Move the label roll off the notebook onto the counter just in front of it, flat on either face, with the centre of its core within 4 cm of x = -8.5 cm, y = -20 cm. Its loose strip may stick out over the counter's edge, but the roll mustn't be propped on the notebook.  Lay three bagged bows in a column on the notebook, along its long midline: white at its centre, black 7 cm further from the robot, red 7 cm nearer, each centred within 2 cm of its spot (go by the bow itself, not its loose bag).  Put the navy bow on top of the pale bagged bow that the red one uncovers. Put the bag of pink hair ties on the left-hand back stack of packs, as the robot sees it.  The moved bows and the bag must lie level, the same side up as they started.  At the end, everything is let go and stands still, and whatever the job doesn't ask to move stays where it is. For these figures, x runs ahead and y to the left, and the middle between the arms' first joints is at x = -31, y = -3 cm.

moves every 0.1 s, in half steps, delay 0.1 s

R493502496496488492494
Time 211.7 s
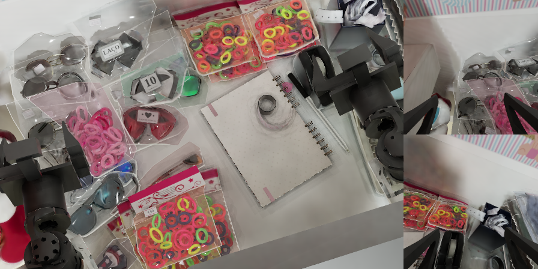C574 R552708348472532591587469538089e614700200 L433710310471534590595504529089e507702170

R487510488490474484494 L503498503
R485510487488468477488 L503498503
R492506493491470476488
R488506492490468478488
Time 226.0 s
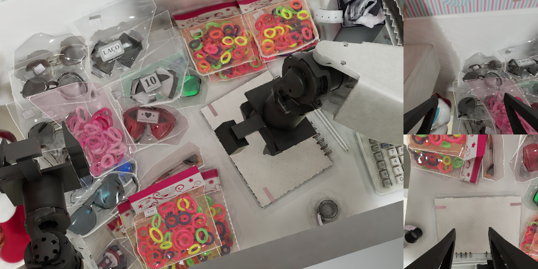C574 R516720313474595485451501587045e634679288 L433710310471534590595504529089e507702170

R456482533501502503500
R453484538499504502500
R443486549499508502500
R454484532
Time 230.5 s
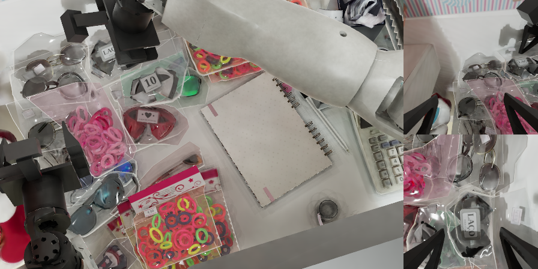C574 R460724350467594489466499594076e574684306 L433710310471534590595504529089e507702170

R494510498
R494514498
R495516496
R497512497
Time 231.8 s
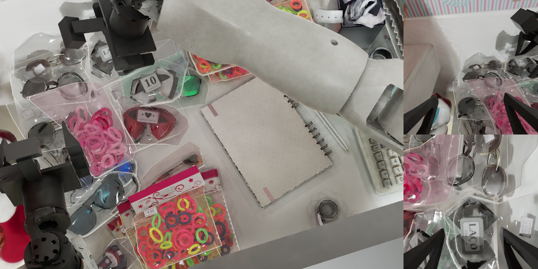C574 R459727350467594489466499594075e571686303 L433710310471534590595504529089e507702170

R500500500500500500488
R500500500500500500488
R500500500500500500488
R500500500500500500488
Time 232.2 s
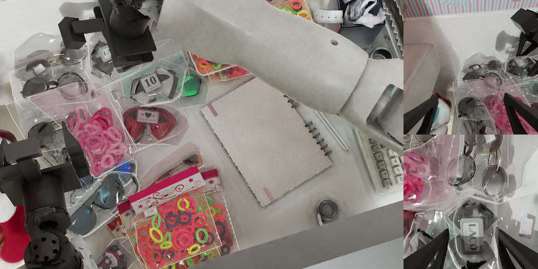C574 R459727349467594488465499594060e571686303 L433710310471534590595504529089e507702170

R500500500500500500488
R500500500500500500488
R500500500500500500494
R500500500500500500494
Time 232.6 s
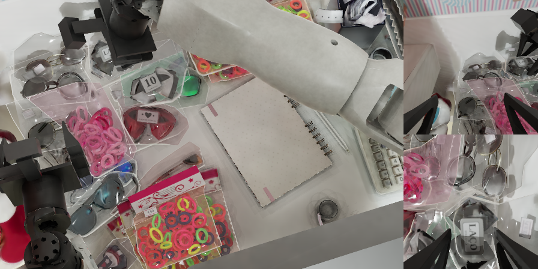C574 R459727349467594488465499594057e571686303 L433710310471534590595504529089e507702170

R499482502500500500494
R499464504500500500504
R515440498
R533422494504498501500
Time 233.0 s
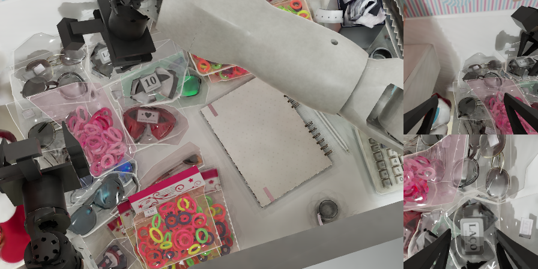C574 R459723347467593486465501594057e574685304 L433710310471534590595504529089e507702170

R561448494504496501500
R575484494503494499500
R578506491
R579518481499494497500
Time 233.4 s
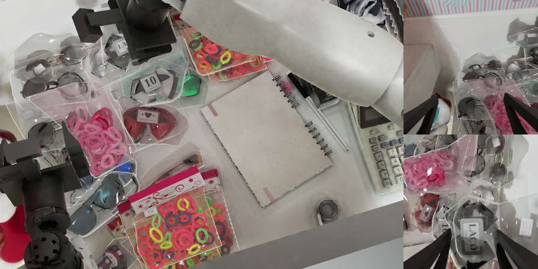C574 R471715346467594488462499593057e584684306 L433710310471534590595504529089e507702170

R577514476498492499500
R575508479500494500500
R576506484500496500500
R577508482500494500500
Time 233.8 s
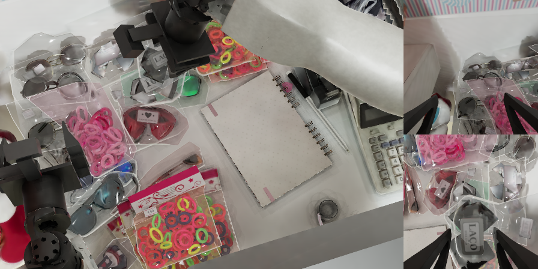C574 R485717342468594486458499591057e598685303 L433710310471534590595504529089e507702170

R575510481500494500500e581484489
R575512479500494500500e581480489
R580512485501494498500
R577508488503494499500
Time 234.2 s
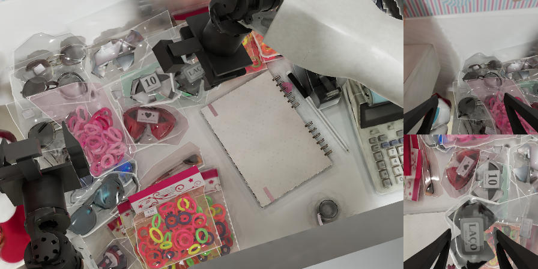C574 R501719337469594484453500588057e614682299 L433710310471534590595504529089e507702170

R570524482
R565536478500496500500
R552536482
R538544485e536494480
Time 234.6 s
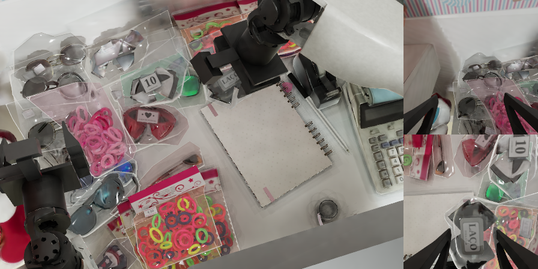C574 R512724334470594483451500587058e623681294 L433710310471534590595504529089e507702170

R525548493e524498484
R521544494
R515540498
R509534497
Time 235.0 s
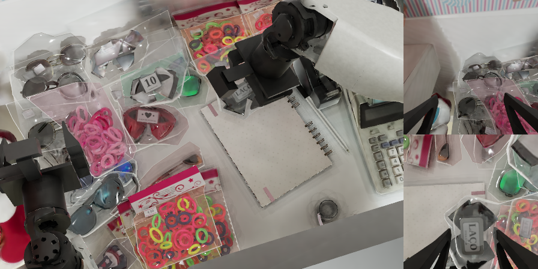C574 R515732333469594483451500587058e628681291 L433710310471534590595504529089e507702170

R506528500
R504522499
R503514499
R500514500
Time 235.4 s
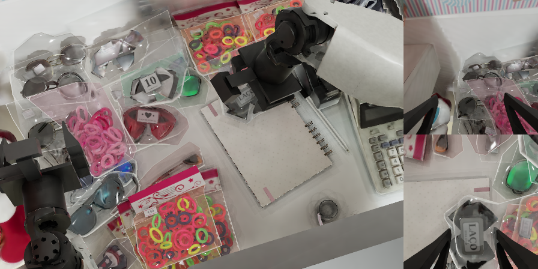C574 R517736333469594483451500587058e628682289 L433710310471534590595504529089e507702170

R499514502
R499516504
R497518501
R496514501
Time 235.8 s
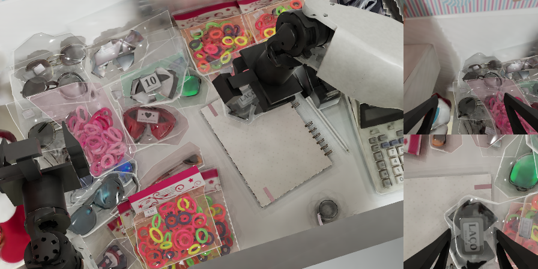C574 R517739334469594483451500587058e628683289 L433710310471534590595504529089e507702170

R498508499
hold
hold
hold
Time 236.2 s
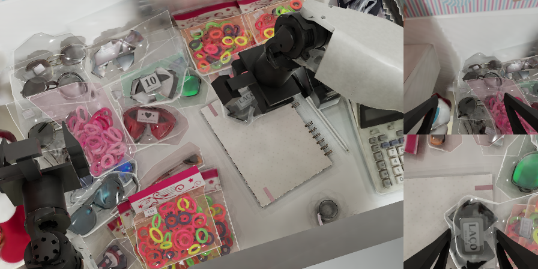C574 R517740333469594483451500587058e628683289 L433710310471534590595504529089e507702170

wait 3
R499500502500498500523
R500500500500498500523
R500500500500500500516
hold
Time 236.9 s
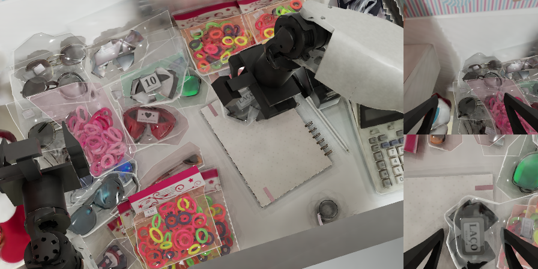C574 R517740333469594483451500587079e628683289 L433710310471534590595504529089e507702170

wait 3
R499484502
R499472504
R499462504
R495456509
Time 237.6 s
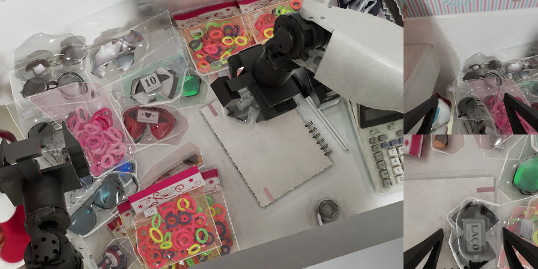C574 R516737332469594482450500587079e628682290 L433710310471534590595504529089e507702170

R487434508
R476414503
R444414506502504501500
R419424512502510501500
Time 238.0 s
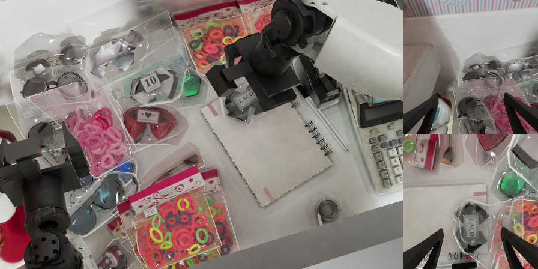C574 R513724333470594482452501588079e624681294 L433710310471534590595504529089e507702170

R409446511501510503500
R413462504499506504500
R426472508501508503500
R432480508500510500500
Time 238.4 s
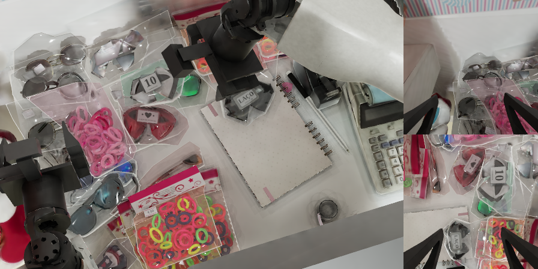C574 R496715335467593485458500591079e612682301 L433710310471534590595504529089e507702170

R439482506500508500500
R447484509500506500500
R455484505502504501500
R470490501500504500500
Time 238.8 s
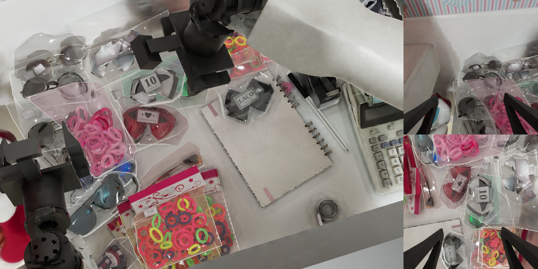C574 R486713336467594487463500593079e604682304 L433710310471534590595504529089e507702170

R481504500
R487514500
R490518499
R490514497
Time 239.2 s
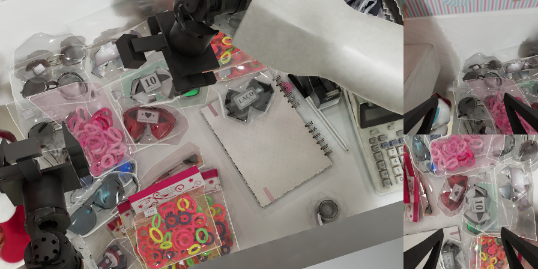C574 R483714336467594487464500593079e600683304 L433710310471534590595504529089e507702170

R492514500
R491516495
R491516495
R495512496
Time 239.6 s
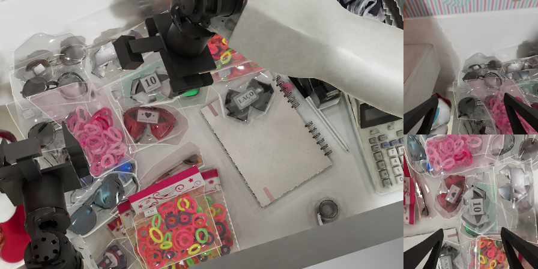C574 R482716336467594487464500593079e599684304 L433710310471534590595504529089e507702170

R496506499
hold
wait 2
R490518499500500500495
R480534496500500500495
